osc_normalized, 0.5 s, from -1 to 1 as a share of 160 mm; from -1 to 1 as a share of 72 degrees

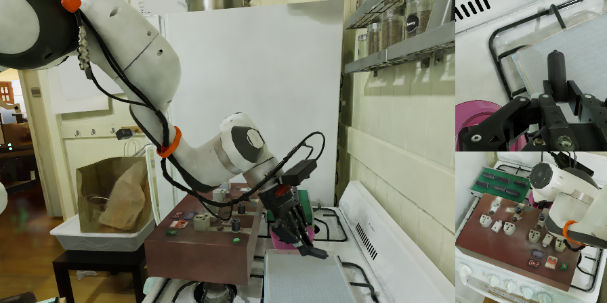R 657 -69 71, 32 -42 -85, -83 -56 -3, 21. Camera 278 -530 420, 38 90 -20, 92 -39 -4

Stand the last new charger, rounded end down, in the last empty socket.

[0.045, 0.569, 0.320, 0.383, 0.138, -0.062, 1.00]
